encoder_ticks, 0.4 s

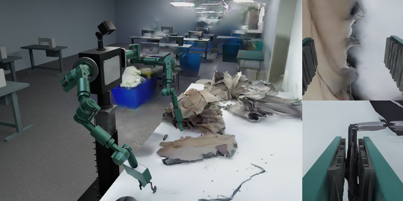R joints -52 28 15 -55 118 45 -84, 479 -525 62, 14 35 -92, 94 -35 1, 10. L joints -5 83 57 -78 -88 28 61, 523 157 102, 27 -10 -96, -39 90 -21, 56. Camera 949 -1676 1015, -32 88 -34, 94 34 0
1461,2372,2223,1417,3393,2556,1098,10,1996,2992,2697,1163,1052,2370,2745,56

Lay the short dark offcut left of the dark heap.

1458,2375,2224,1422,3394,2555,1094,0,2008,2992,2697,1179,1043,2367,2760,55
